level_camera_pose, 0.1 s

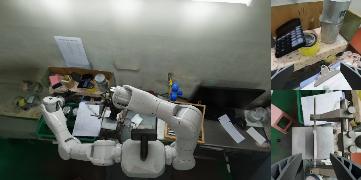R -140 884 396, -34 94 6, 18 0 98, 48. L -461 1055 631, 43 60 68, 85 -2 -52, 90. Camera 1348, 0 84 54, 100 0 0
R465721349466594506518500598048 L385764408543560568585498448090

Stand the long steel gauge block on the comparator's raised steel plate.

R465721348466594506518500598049
